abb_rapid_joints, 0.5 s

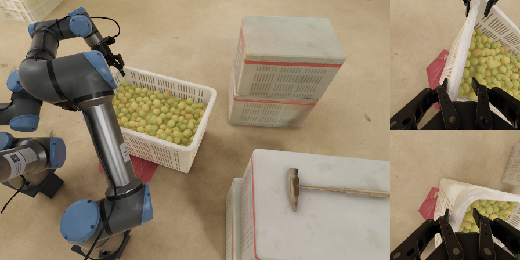R joints -48 -137 -53 -103 75 28, 559 224 277, -1 -47 -88, 49 -77 40, 56. L joints -68 -48 -158 -41 67 -7, 342 168 282, 51 -12 -85, 49 -77 41, 56. Camera 42 -585 1073, 48 32 -82, 56 -83 0
T_ROB_R: MoveAbsJ [-48.4,-136.8,-53.3,-103.4,74.8,27.7], vmax, fine, tool0;
T_ROB_R: g_MoveTo 56.0;
T_ROB_L: MoveAbsJ [-68.1,-48.5,-158.3,-41.0,67.0,-7.3], vmax, fine, tool0;
T_ROB_L: g_MoveTo 56.2;

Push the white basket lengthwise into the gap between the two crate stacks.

T_ROB_R: MoveAbsJ [-48.7,-136.6,-53.4,-103.5,74.7,27.5], vmax, fine, tool0;
T_ROB_R: g_MoveTo 56.4;
T_ROB_L: MoveAbsJ [-68.3,-48.6,-158.2,-40.9,67.1,-7.5], vmax, fine, tool0;
